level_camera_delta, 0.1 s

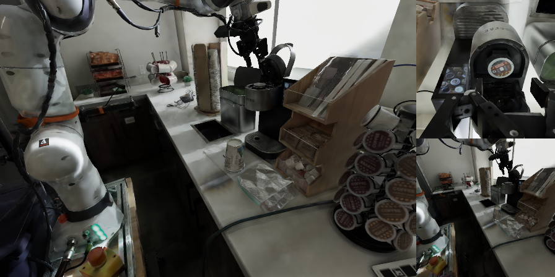R 178 108 759, 28 95 15, -47 0 88, 68. Camera 485, -4 48 87, 100 8 0

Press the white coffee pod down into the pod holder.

done
